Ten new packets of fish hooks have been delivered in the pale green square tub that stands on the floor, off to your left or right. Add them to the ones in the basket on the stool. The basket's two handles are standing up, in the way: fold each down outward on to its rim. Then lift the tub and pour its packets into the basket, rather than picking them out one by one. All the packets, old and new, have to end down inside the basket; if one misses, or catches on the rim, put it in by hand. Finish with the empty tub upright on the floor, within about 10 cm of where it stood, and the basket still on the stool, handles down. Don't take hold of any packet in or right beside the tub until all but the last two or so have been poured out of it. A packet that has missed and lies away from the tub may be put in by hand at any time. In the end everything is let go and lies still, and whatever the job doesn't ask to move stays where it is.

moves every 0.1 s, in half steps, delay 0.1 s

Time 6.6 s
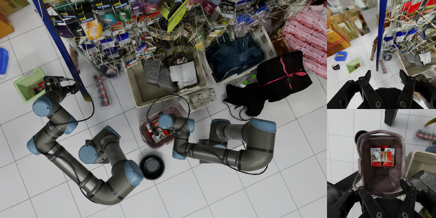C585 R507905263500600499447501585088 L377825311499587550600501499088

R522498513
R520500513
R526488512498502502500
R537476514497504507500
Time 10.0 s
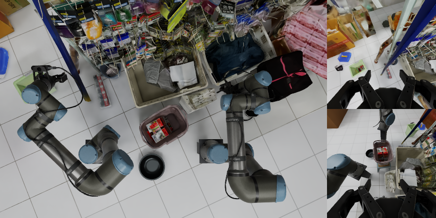C585 R582854294453585478460502592088 L353834330494586551600502507088

L359586594503486504500
L355600592505486503500
L352616589505484503500
L353634582504482501500
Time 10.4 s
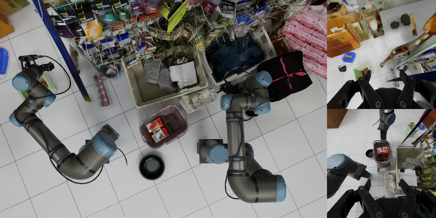C585 R582854294453585478460502592088 L330848345488584552599504515088

L356650574504482501500
L360662563504482501500
L368672551505482503500
L379680540505482503500
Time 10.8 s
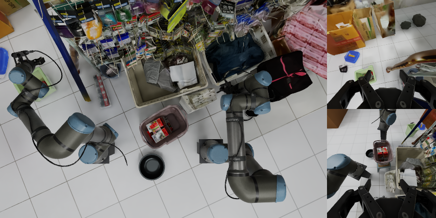C585 R582854294453585478460502592088 L304875358481583553596505526088

L391686528505482503500
L405690515504482501500
L420688505506482501500
L434684492507484503500
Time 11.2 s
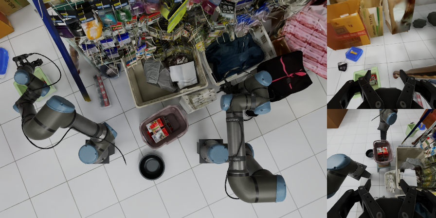C585 R582854294453585478460502592088 L285909363474580553593506537088

L449678484507484503500
L463672473504486501500
L475658470504486501500
L484644466504488501500
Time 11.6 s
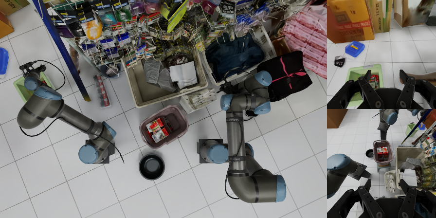C585 R582854294453585478460502592088 L276941360467578554589505546088

L493628467504488501500
L499612466502490502500
L501594467502490502500
L504574473502492502500
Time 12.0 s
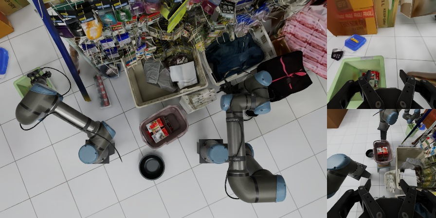C585 R582854294453585478460502592088 L275964354463576553585505552088

L503554479502494502500
L502532488
L501514494
L500504498
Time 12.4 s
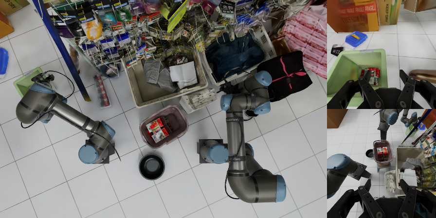C585 R582854294453585478460502592088 L275973351460575552583506555088

hold
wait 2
L498514500
L498524500502500502500
L498522500
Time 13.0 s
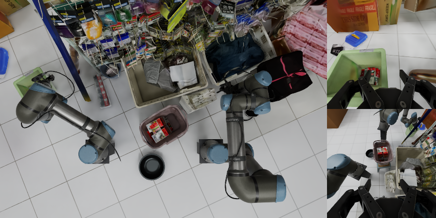C585 R582854294453585478460502592088 L275974351460575553583506555088

L498522500504500501500
L496524503
L498524502
L498522502502500502492
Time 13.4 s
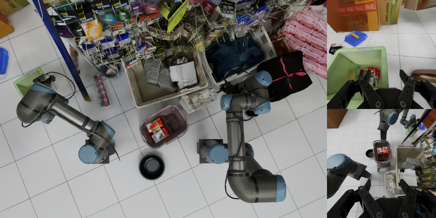C585 R582854294453585478460502592088 L275978351459574554583505555088

L498524502504500501492
L498522502504500501492
L498522500502500502483
L498526500502500502483
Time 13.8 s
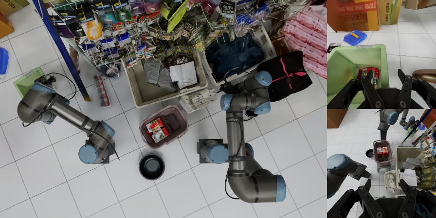C585 R582854294453585478460502592088 L274982351459572555583505555080

L498522500502500502483
L498522502502500502481
L498522502502500502483
L498520502502500502460
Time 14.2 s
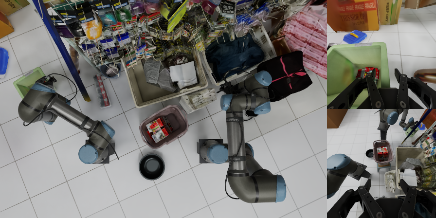C585 R582854294453585478460502592088 L274986351458571556583505556054

L500508500502500500460
L500500500500500500460
L500500500500500500473
L500500500500500500477
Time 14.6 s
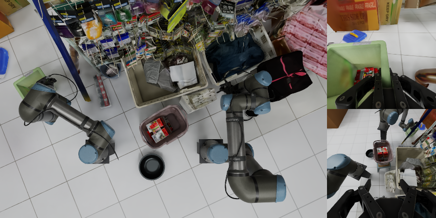C585 R582854294453585478460502592088 L274988351458571557583505556024

L500500500500500500477
L500500500500500500477
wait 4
L500480500
L500460500
L490428477495502497490
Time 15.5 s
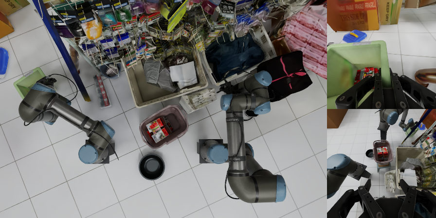C585 R582854294453585478460502592088 L274987351458571557583505556024

L479414455491504495490
L476402427487510492490
L483402420485512492490
L502402411482516491490
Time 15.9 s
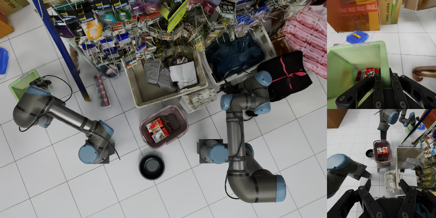C585 R582854294453585478460502592088 L271972342463576553585505552024

L516404408481518493490
L536408409481522493490
L547412413481524495490
L562414421483526495490
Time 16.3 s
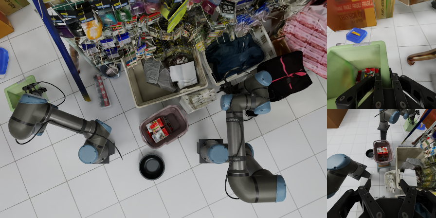C585 R582854294453585478460502592088 L275956325473584547591506541024

L569416424483526497490
L578416429485526496490
L580416432486524498490
L585418438488524498490
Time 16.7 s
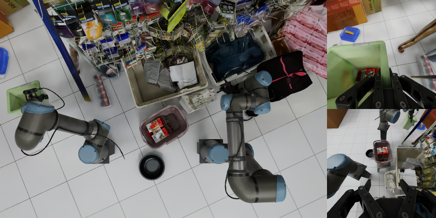C585 R582854294453585478460502592088 L289941311483589542597507525024

L588420441488524500490
L592420445488526500490
L593420447488526502490
L595420450488524502490
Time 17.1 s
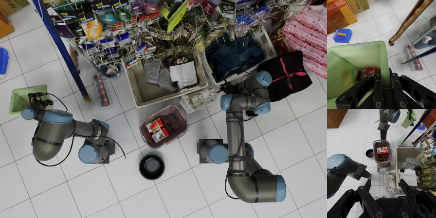C585 R582854294453585478460502592088 L305926301490593536599507508024

L593422451488524502490
L596422454488524502490
L598424456490524502490
L601424458490524504490
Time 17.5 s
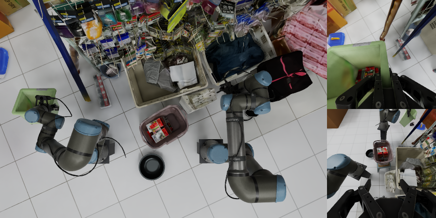C585 R582854294453585478460502592088 L323912292495595530599508492024

L601424458490524504490
L601422460490524504490
L601424461492522503490
L600422464492524503490
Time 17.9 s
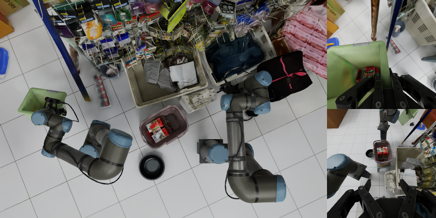C585 R582854294453585478460502592088 L342899284498597525597508477024

L600422464492524503490
L600422466492524503490
L602422465493522505490
L602424467493522505490
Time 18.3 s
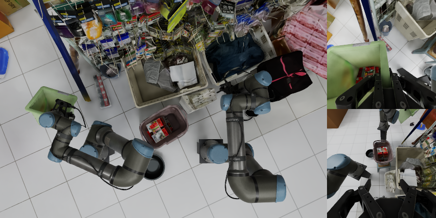C585 R582854294453585478460502592088 L360885277500598520592508463024

L602422467493522505490
L602424467495524505490
L604424467495524505490
L604424469495522507490
